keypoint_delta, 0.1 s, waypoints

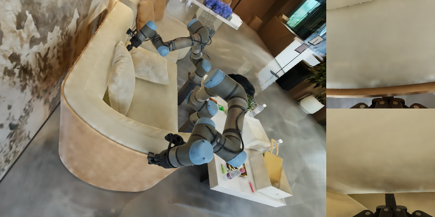R 23 749 1117, -45 82 -35, 7 42 90, 0. L 274 686 316, -19 95 23, 97 22 -8, 0. Camera 1328, 33 68 65, 90 -44 0

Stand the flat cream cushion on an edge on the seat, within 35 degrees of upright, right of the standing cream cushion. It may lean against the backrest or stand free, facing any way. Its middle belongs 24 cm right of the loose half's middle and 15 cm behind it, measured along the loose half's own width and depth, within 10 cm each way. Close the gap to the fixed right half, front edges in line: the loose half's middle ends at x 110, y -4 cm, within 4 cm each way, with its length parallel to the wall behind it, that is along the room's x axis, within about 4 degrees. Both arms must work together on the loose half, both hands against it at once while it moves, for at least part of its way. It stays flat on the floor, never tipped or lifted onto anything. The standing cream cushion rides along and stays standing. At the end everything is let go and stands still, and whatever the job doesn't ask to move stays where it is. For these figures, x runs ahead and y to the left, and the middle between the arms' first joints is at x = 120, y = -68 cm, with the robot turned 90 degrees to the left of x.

R493497512497496497498500505 L492495510495499501503501501
